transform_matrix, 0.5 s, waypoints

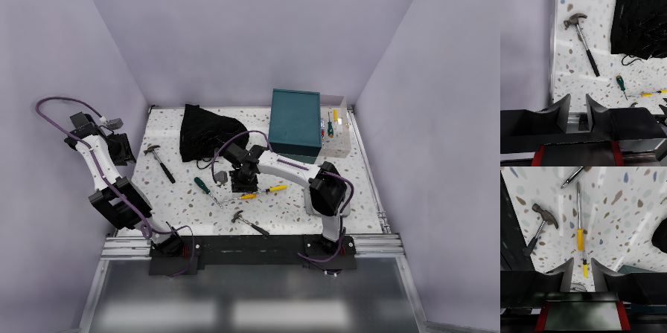R 218 16 96, -2 25 -97, 99 16 2, 38. L 287 475 203, 42 -2 -91, 19 -98 11, 30. Camera -173 12 964, 49 0 -87, -1 -100 0
right matrix: -0.164 0.986 -0.020 0.218 0.955 0.164 0.246 0.016 0.246 0.021 -0.969 0.096; gripper: 0.038
left matrix: 0.888 0.189 0.419 0.287 0.217 -0.976 -0.019 0.475 0.406 0.108 -0.908 0.203; gripper: 0.030

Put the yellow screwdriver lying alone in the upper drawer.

right matrix: -0.199 0.979 -0.049 0.210 0.946 0.205 0.253 0.020 0.257 0.004 -0.966 0.089; gripper: 0.039
left matrix: 0.887 0.189 0.421 0.287 0.217 -0.976 -0.019 0.475 0.407 0.108 -0.907 0.203
